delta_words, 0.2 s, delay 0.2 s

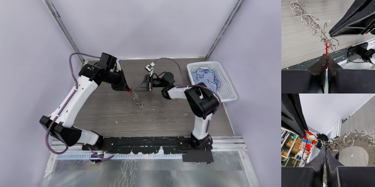R -41 640 396, -99 -13 -9, -15 82 55, 3. L -89 593 371, 48 82 33, 86 -51 1, 4. Camera 856, -2 87 49, 100 3 0

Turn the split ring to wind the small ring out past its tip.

R left 1 up 1 tipaway 1 close 3 L right 2 down 4 near 3 tipnear 6 ccw 9 tipright 4 close 4
